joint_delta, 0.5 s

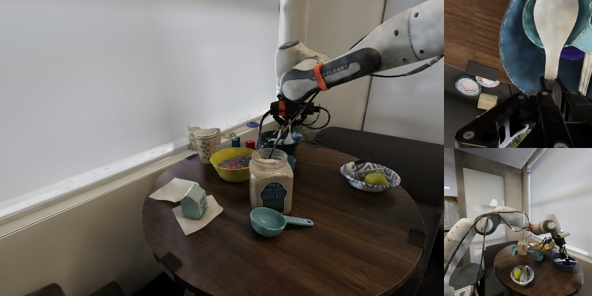R joints 0 32 -11 -77 -15 118 61, 742 -174 85, 13 -33 -94, 90 44 -3, 10. Camera 293 622 393, 68 -62 -38, -70 -71 -8

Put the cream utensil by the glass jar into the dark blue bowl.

R502504499479495535509490
